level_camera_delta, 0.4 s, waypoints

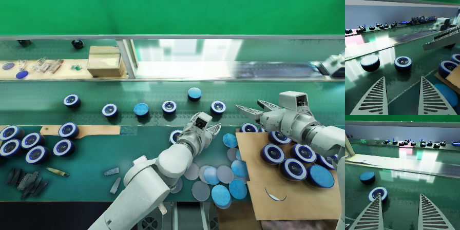R 315 485 345, -20 58 79, 97 -1 25, 91. L 153 534 302, 49 52 70, 82 0 -57, 86. Camera 593, 0 85 52, 100 0 0

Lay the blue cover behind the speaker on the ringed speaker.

R500500500500500500502 L551522398502538499501
